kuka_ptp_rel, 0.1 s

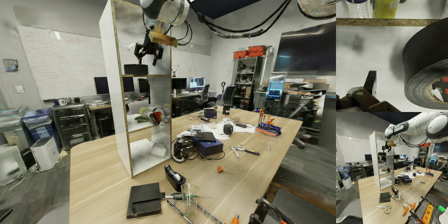R joints -2 23 9 -69 -5 124 5, 799 58 662, 53 0 -85, -2 100 -1, 77. Camera 162 370 601, 78 -55 -28, -58 -82 -1

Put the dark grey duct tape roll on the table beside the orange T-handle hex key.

PTP_REL {A1 0.04, A2 0.39, A3 -0.03, A4 -0.03, A5 -0.20, A6 0.50, A7 0.03}
GRIP(55.8)
